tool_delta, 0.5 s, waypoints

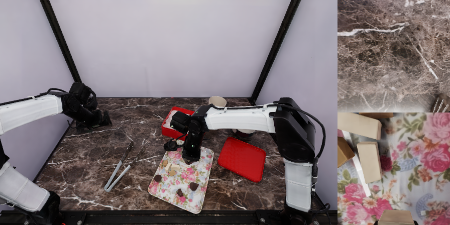R 86 603 392, -9 100 0, 20 2 98, 26. L -312 535 518, 19 90 39, 96 -26 13, 95. Camera 658, 0 65 76, 100 0 0

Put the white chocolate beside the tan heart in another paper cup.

R502635442485505517489 L500500500
